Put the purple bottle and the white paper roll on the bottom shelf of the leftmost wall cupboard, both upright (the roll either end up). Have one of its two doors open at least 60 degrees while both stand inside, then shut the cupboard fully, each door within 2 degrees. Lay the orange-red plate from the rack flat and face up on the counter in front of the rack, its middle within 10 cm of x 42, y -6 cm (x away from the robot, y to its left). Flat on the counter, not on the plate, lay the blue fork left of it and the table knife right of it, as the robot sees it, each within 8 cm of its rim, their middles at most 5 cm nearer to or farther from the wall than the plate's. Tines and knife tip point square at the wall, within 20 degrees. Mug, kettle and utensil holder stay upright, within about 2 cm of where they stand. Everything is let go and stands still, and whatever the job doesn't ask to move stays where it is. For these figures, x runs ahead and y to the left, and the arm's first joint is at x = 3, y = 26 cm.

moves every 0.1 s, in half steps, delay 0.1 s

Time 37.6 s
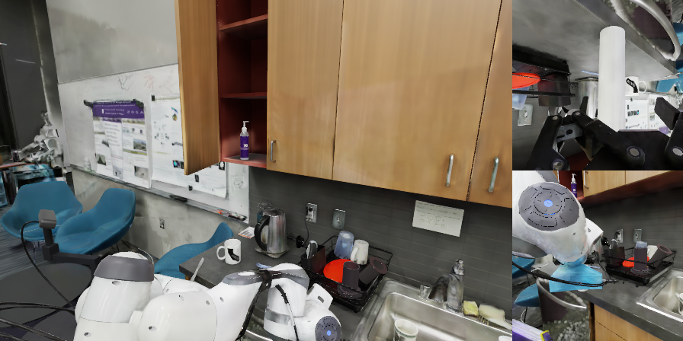C513 R527665459487547587401500486089e435591355

R492542579
R491550593
R490552598
R492542577
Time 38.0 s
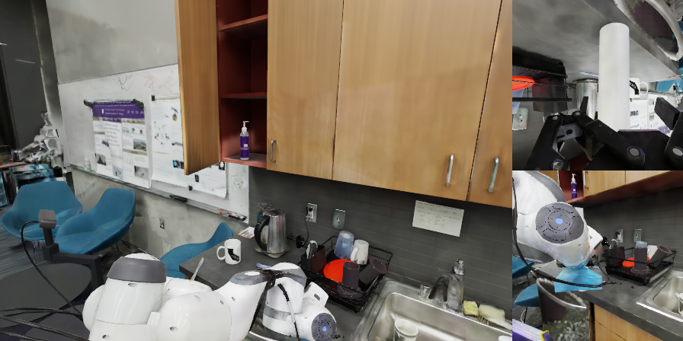C513 R526671470486546587401499485089e443592355

R494532556
R500520531
R501510514
R501506506
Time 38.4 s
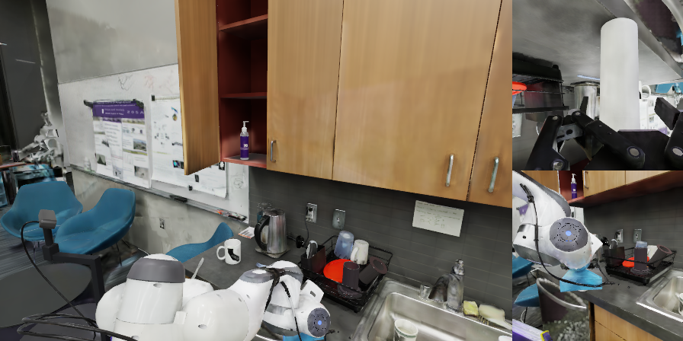C513 R525675477486547587401499484089e450592356

R501504506
R501504506500504498460
R501502506500504498460
R499502506500504498460
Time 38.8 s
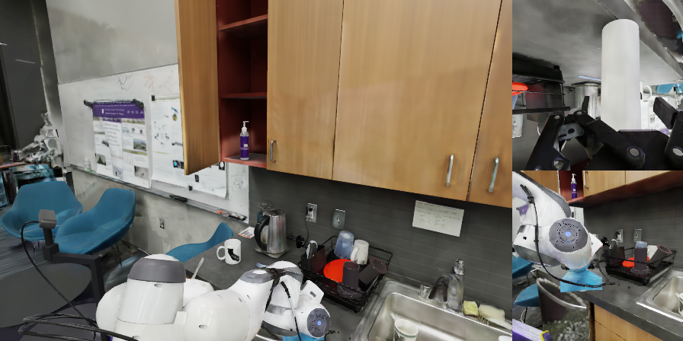C513 R525675477487547587401499485075e450592356

R497502505500502498460
R497500505502500500460
R498498502502500500460
R498498500502500500460
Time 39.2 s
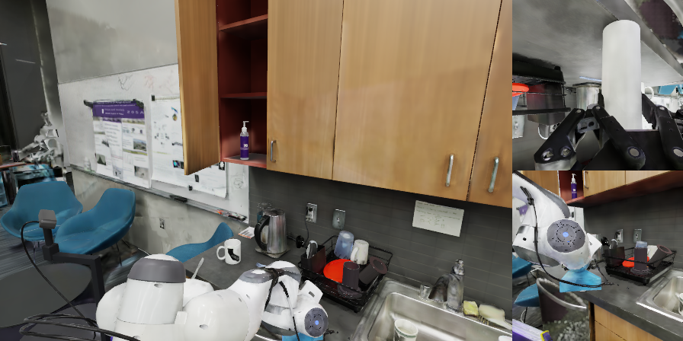C513 R525675477488547587401500486051e450592356

R498498500502500500460
R498498500502500500460
hold
R500482500
R500466500
R494428511
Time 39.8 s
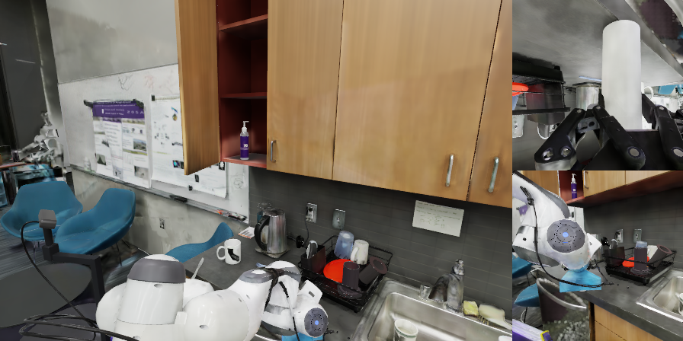C513 R525675477488547587401500486051e449592356

R488396523
R470370548
R454358570499502506490
R441354588497502507490
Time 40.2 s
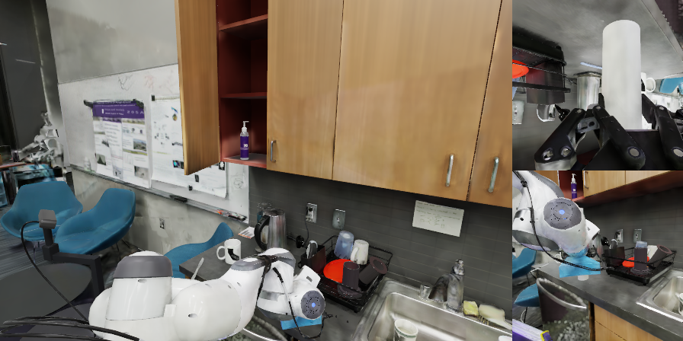C513 R524661482489546588401503486051e445591356

R437352599497504507490
R438352603497506507490
R440352605499506506490
R443350606499506506490
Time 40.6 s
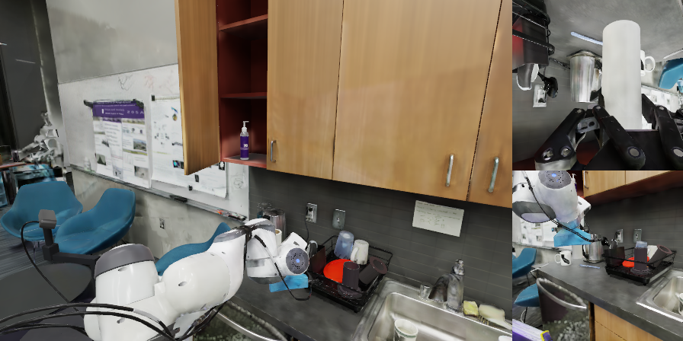C513 R514640498489547587401502486051e441587358

R443348610501506506490
R447344616501508506490
R451340619499510506490
R458340622499514504490
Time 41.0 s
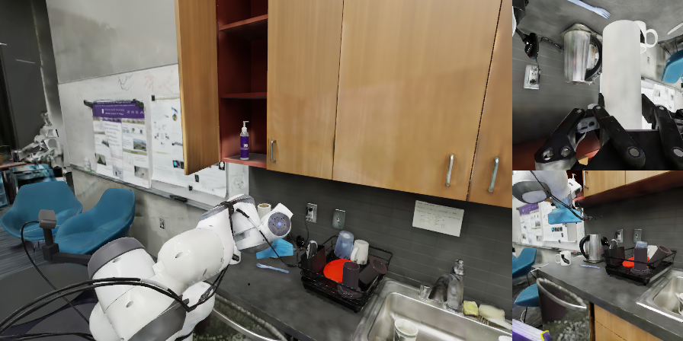C513 R503615515491546589401502489051e442582363

R463344625497518505490
R468346630495524505490
R469348636495526505490
R474348641495532505490
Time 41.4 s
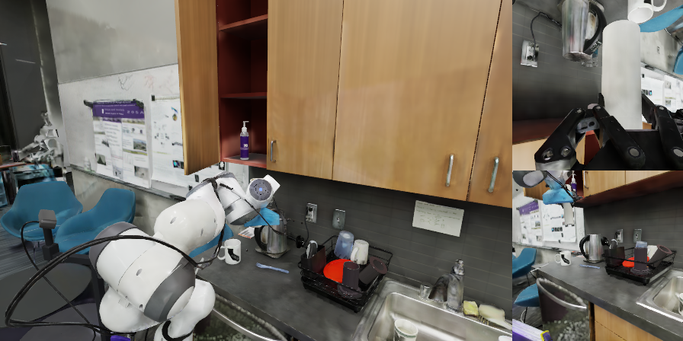C513 R497595529498545589400502497051e442574370

R476348645495536505490
R483350646493540505490
R487352647493542505490
R489350649495544505490
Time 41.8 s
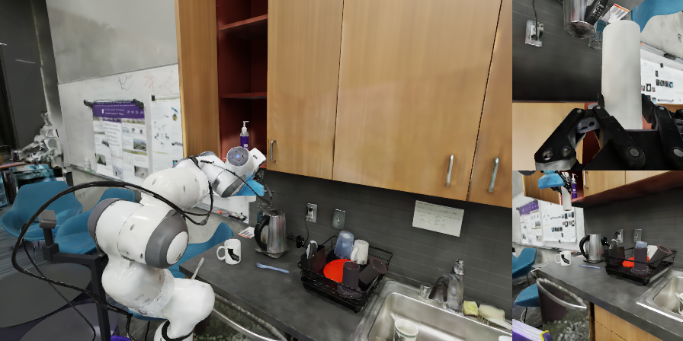C513 R490573546512545588401502513051e434563387

R487350649495544507490
R491360648495542507490
R497366647498538509490
R511384646498534509490
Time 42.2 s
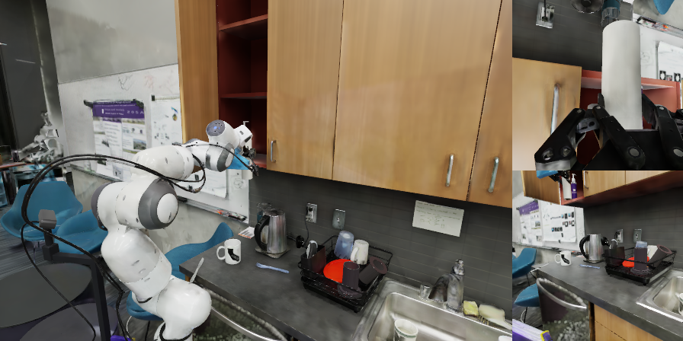C513 R486551568532546583406503534051e425555411

R524398646500530508490
R540422647501524508490
R551440649502518510490
R563464651502512510490
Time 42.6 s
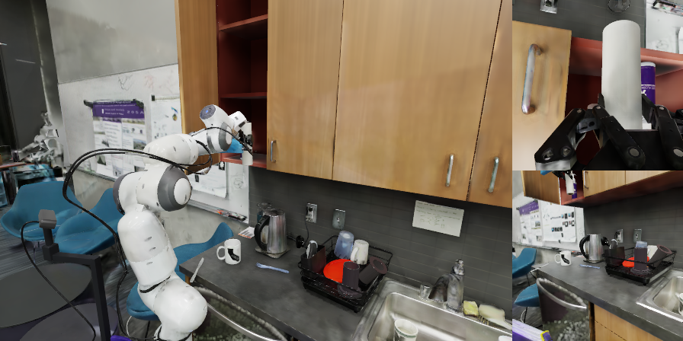C513 R488541584541547578410504544051e429554428

R571476651504508509490
R569486642504506509490
R565490628504504509490
R546494601504504509490
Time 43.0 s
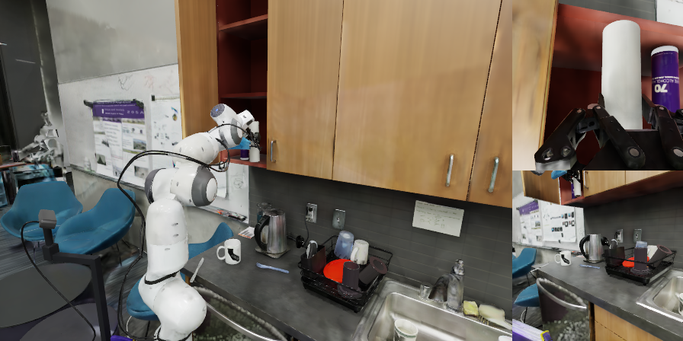C513 R497541603543548577412504547051e443557446

R529496576506504509490
R511500549505504507490
R501502526503504506490
R494504513501504506490
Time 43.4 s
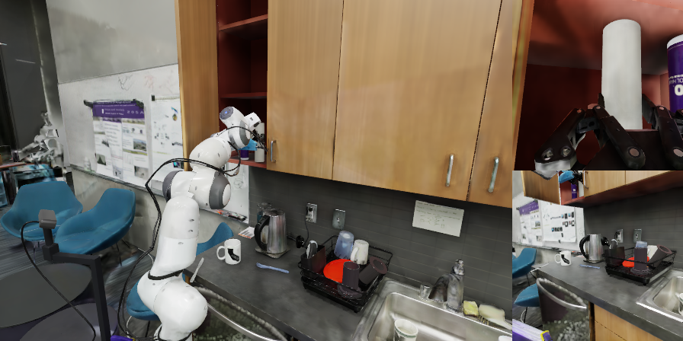C513 R503543613542547578411503546051e451562457

R492508512501504506490
R492508512501504506490
R492510512501504506490
R492510512501504506490
R492510512501504506490
R492510512501504506490
R492510510501504506490
R492510510501504506490
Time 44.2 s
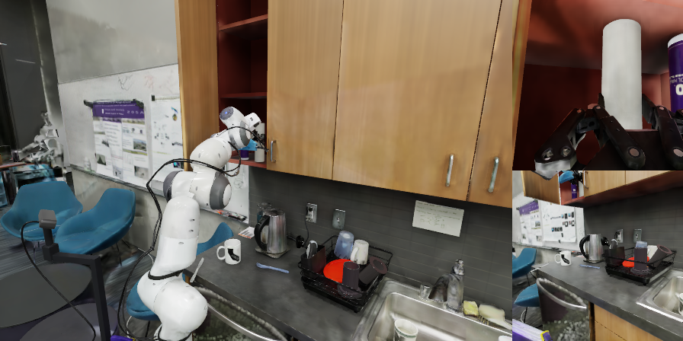C513 R503543613542547578412502547051e451562458

R494510509
R493510507
R493510507
R493510507
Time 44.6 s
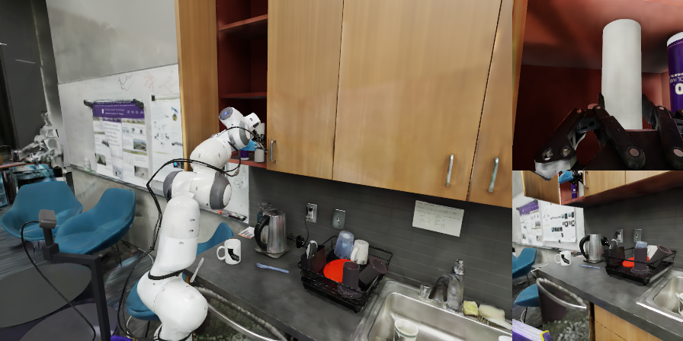C513 R503544614543547577412501548051e451562458

R495510507
R495510507
R495508507
R496508503
R500508498
R500508498498500502526
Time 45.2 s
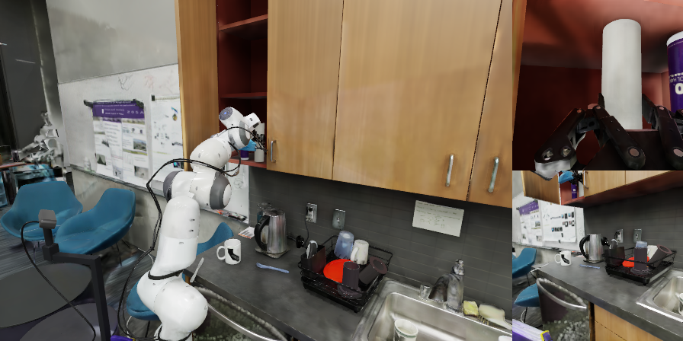C513 R503544614543546577412501548051e451562458

R500508498498500502526
R500508498498500502526
R500502498498500502517
R492490481500500502508
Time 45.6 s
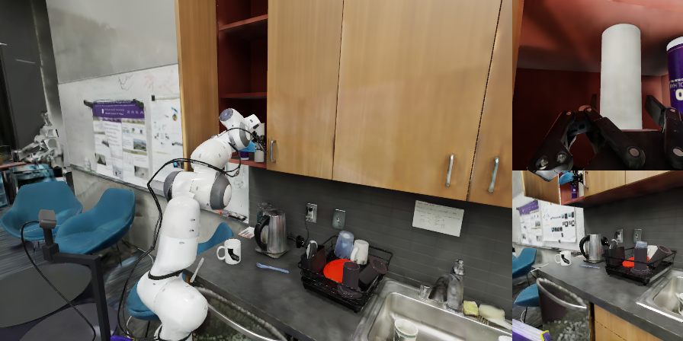C513 R503546615542548577412501548073e451562458

R485484466
R467478433
R452478399
R439474369
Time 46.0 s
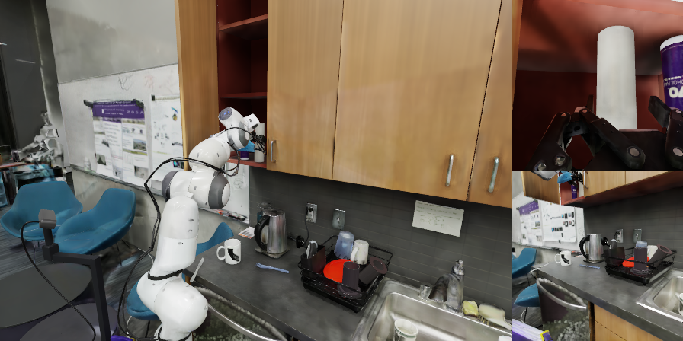C513 R499544611541548578412497547077e448560453

R430476346497502494500
R413480331497504493460
R401486323497506493460
R386496326497510493460
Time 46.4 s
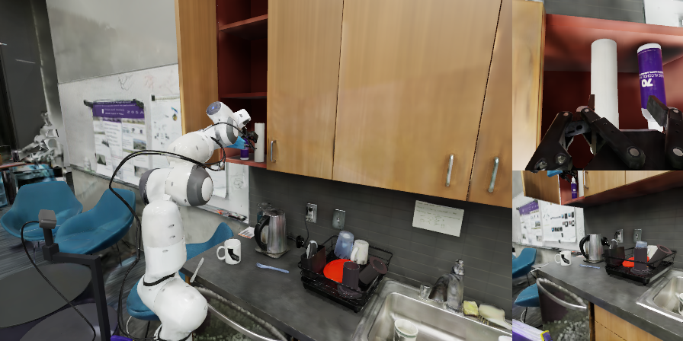C513 R488538596541548578412497548068e437555439

R377504332497514494460
R370512337497518496460
R364516342498520498460
R363516347498520498470
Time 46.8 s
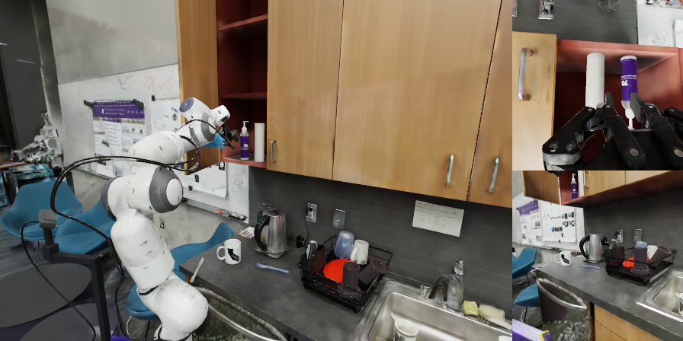C513 R469535575545547576414499552026e421555419

R366514350498522498480
R369512354498522498491
R372510359498522498500
R383510374498520498500
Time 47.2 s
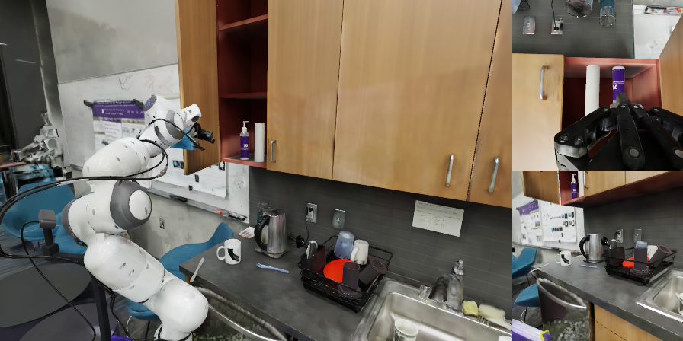C513 R447534554552547572419499559001e407561403

R395510387500518500500
R416510410500516500500
R431510427498514500500
R454512450498510500500
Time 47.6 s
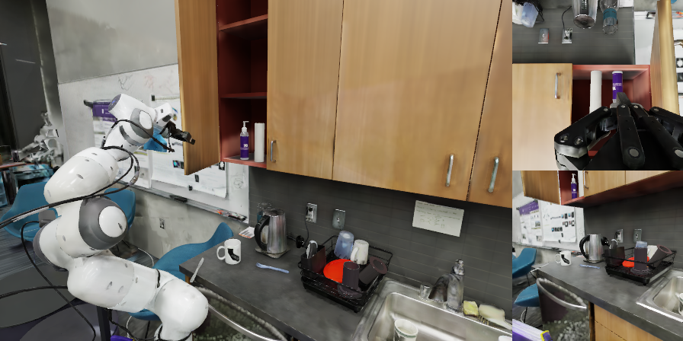C513 R429534536558546567424499565001e398570392

R467510466498508500500
R483510483498506500500
R491510494
R496510499
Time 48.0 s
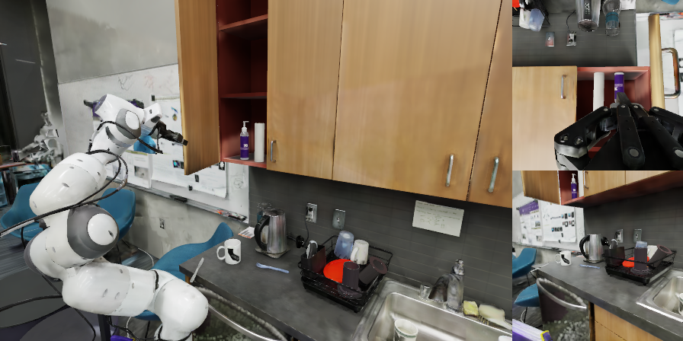C513 R425534532559546566426499567001e395573389

R496510501
R496508501
R496508501
R496506503
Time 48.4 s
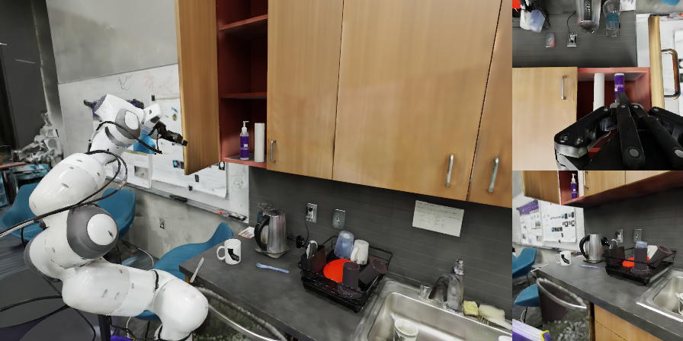C513 R425535532559547566426499567001e395573389

hold
hold
R502496500
R502494498
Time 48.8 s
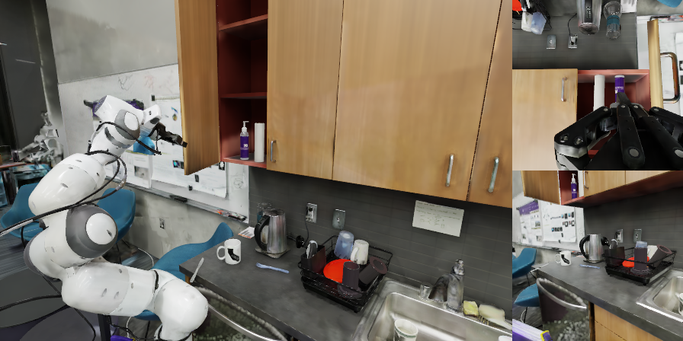C513 R425536532560547565427500568001e394573390

R500494498
hold
hold
hold
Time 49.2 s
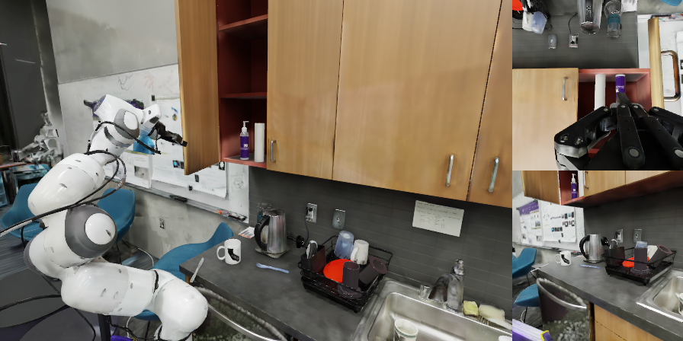C513 R424535532560547565427500568001e394573390

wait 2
R487500508
R475496517500502500500
R442490539500508500500
R416482561500512500500
R397476579500516500500
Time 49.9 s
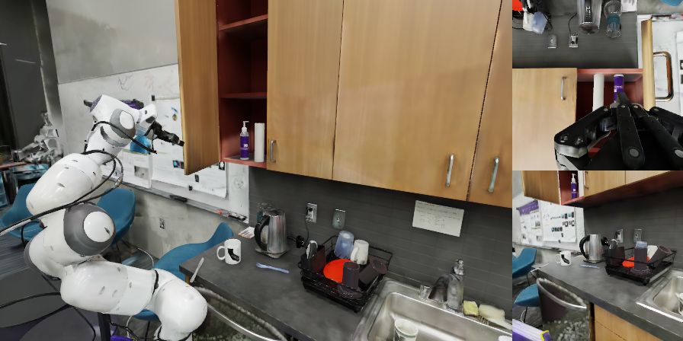C513 R419535534562546563428501570001e392573394

R393470589500516502500
R411466588501514504500e496466641
R430460582501512506500e508468637
R467458575503508506500
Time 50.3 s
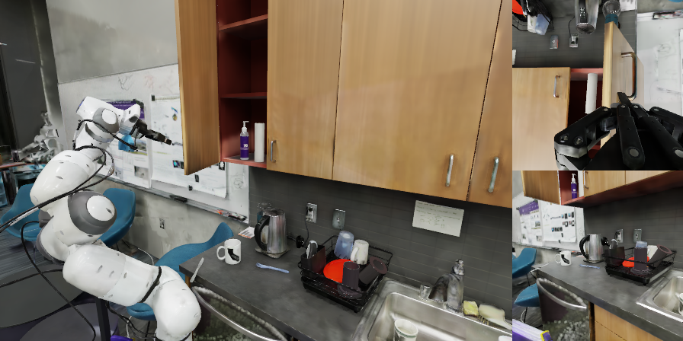C513 R403535546568546557435503576001e386571410

R495454570503506506500
R533456567503504506500
R559460564503502506500
R578466546
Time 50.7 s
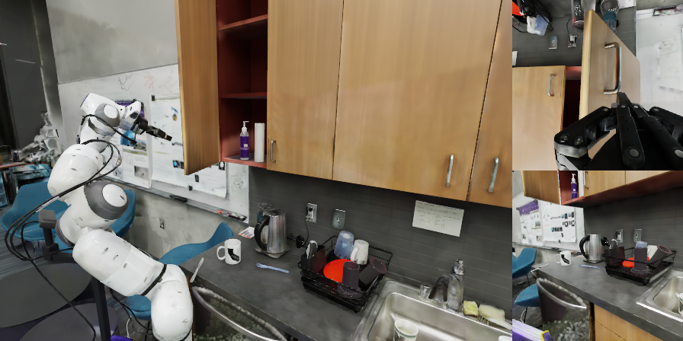C513 R403531556570547554438502579001e387569425

R587472528
R593478509502490500500
R600484491502488498500
R613496485499484496500
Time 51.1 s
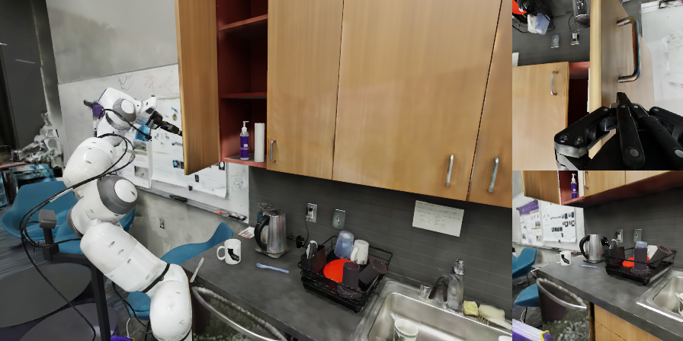C513 R417527560570548553440499580001e392566428

R631504483499486494500
R645510493499486494500
R651514502499486494500
R649514515499484494500
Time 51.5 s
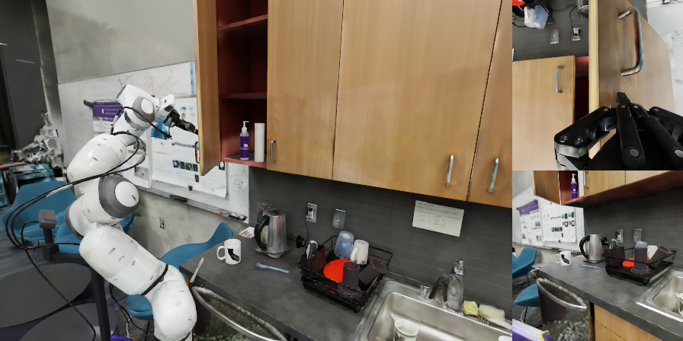C513 R437525557567548557436498577001e396563421

R647514525499484494500
R641514536499484494500
R637514547497484494500
R632514563497482494500
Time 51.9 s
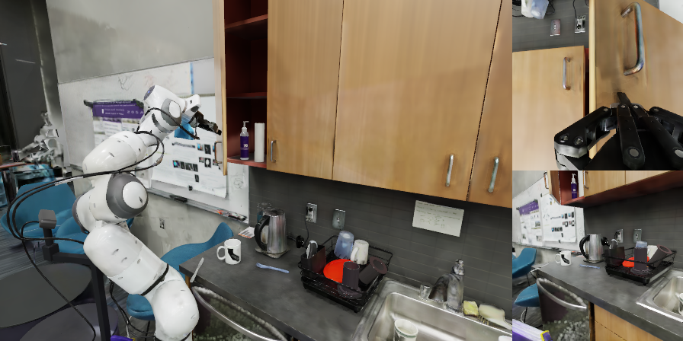C513 R460526559565548559433498574001e403560420

R628512574497482494500
R622510587499482494500
R618504596499484494500
R602498597499484494500
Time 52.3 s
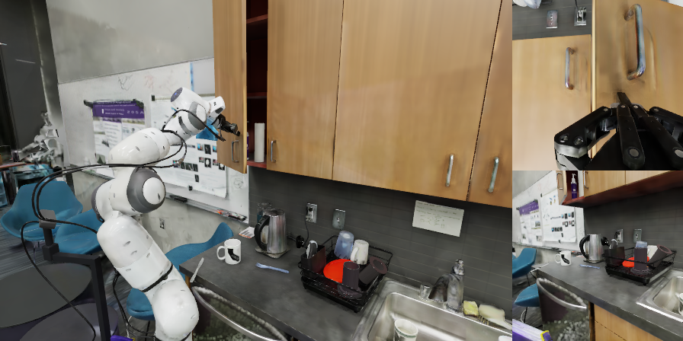C513 R480528567562548562430498571001e414556425

R587494595499486496500
R563492588501486496500
R546490583501486496500
R532490571501488494500
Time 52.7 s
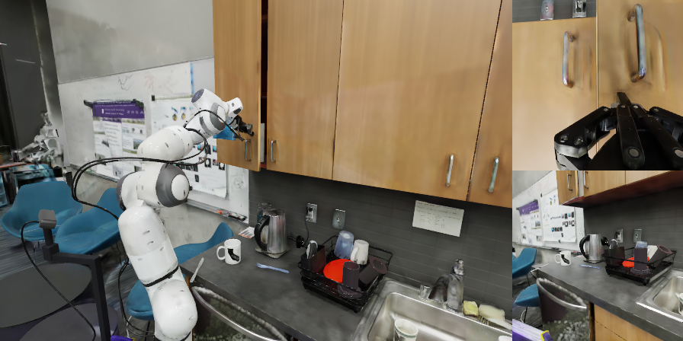C513 R495528577559549564427498569001e426554434

R520490563501488494500
R512492553501490494500
R507494546501490496500
R502498540501492496500
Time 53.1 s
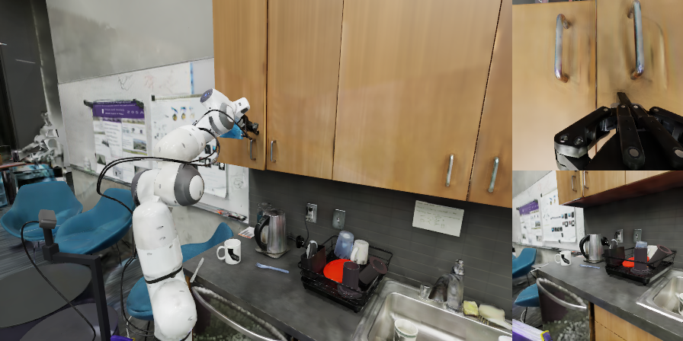C513 R500527583558548566426498567001e434554439

R496498535499492494500
R494500534499492494500
R494502532499494496500
R491504528499494496500
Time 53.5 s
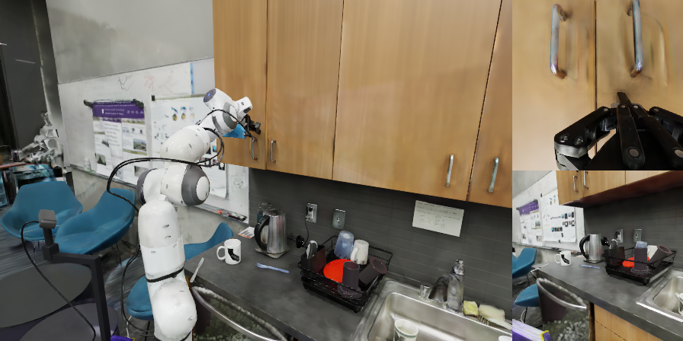C513 R502527586557548567425498566001e437555441

R491504526499494496500
R488506523497496496500
R486506521497496494500
R486506521499496496500
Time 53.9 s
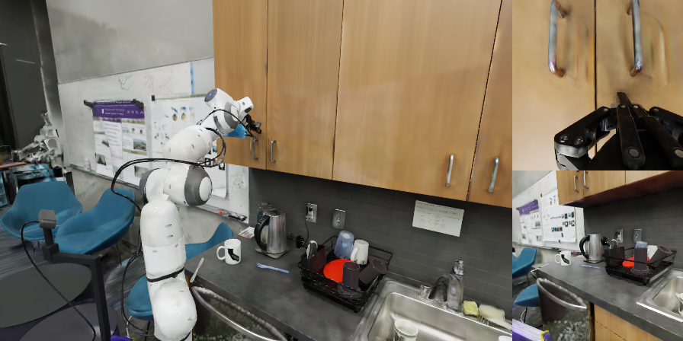C513 R503526586557548567425499566001e439555442

R486506521499496496500
R488506521
R489506518
R493506516
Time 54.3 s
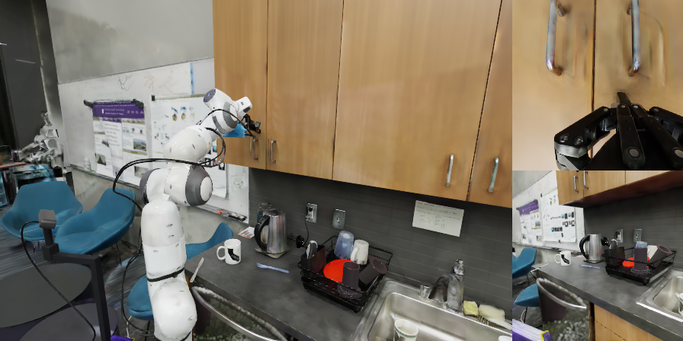C513 R502526587558547567424501565001e439555443

R494506513
R500506510
R500506510
R502506510
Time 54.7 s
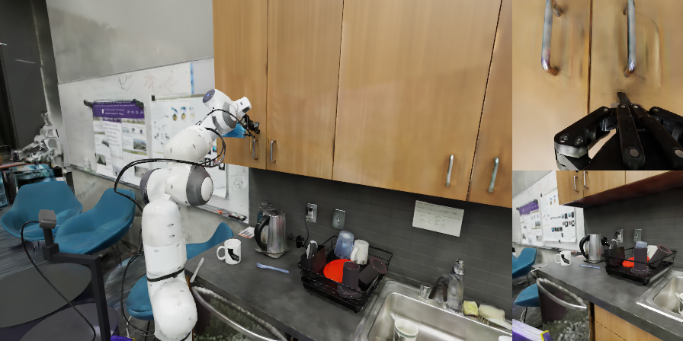C513 R501527588558547567424501565001e439555443

R495510495
R488514480
R480526447500496502500
R475538413496494501500
R486554385490492500525
R499564368486490501525
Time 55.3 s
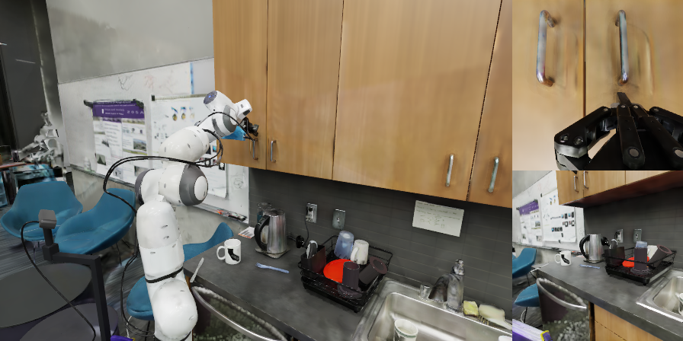C513 R498530586552549570420498561003e435555439

R525590363480482504521
R550612364475472507511
R568634365469464508500
R574646366463458509500
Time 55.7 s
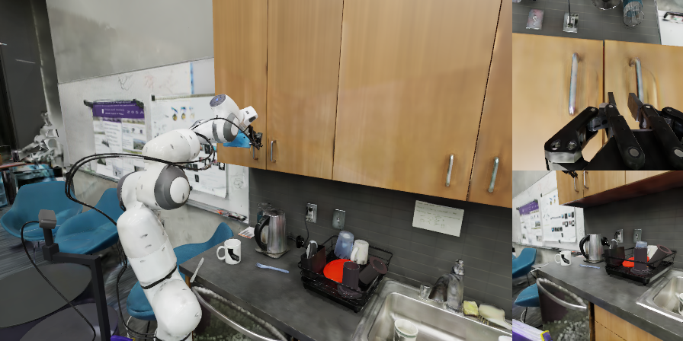C513 R501543572541559569414502550026e427554429

R572650366461454507500
R567644369460450505500
R563640372462448503500
R563636378462446501500
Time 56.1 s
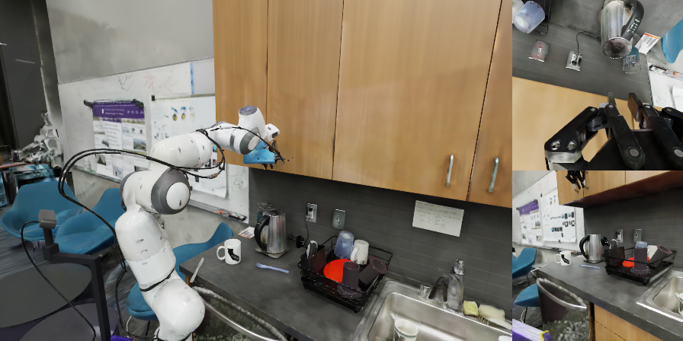C513 R516570554522578559403509525026e431553424

R568634385463446499500
R572634395465446496500
R579634402466446492500
R584634405465446488500
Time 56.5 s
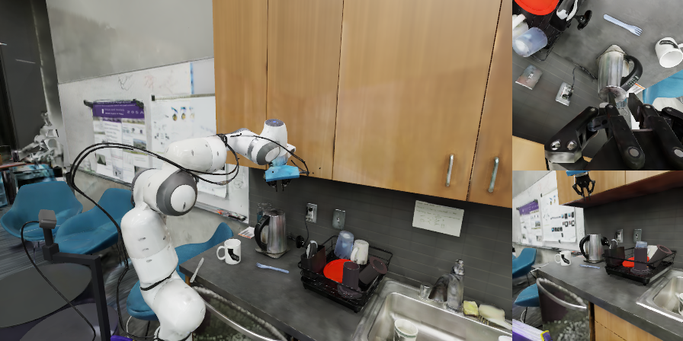C513 R526590541510588546401513498026e436553426

R592634407466446482500
R597632408466446480500
R603630411467446478500
R610628416471444475500
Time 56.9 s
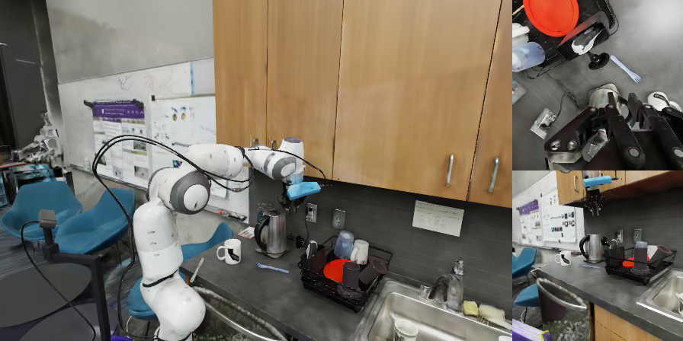C513 R541616529508596526409517462026e446554433

R617628421474444470500
R620630422478444468500
R618628425481446465500
R614624424483446463500
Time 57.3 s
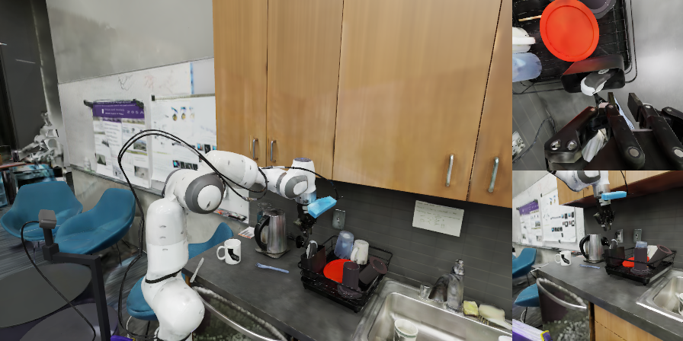C513 R556636523515598516425521437026e453556438

R604610425487450464500
R592598428490454467500
R577574435493464473500
R566556439496470476500
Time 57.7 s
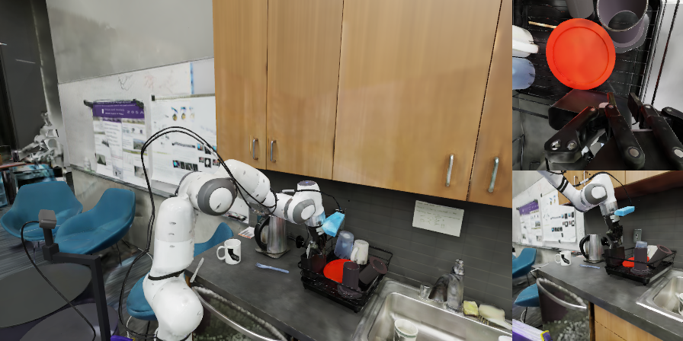C513 R572658516529595513452525416026e461560443

R549532446499480482500
R538514452501486486500e497498496
R524496457502494489500e488494492
R513484463505498493500
